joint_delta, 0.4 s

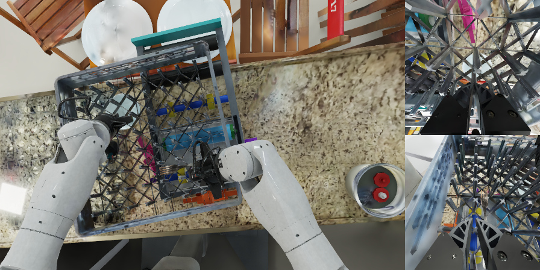R joints -131 50 123 -96 79 1 68, 362 -87 229, -24 60 -76, 96 28 -9, 7. L joints 122 93 -99 -87 -29 -36 -30, 524 167 211, 29 11 -95, -28 96 2, 7. Camera 476 -204 1101, 0 12 -99, 1 -99 -12

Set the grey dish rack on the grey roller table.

R515448420601470399618493 L569591426639377520375493
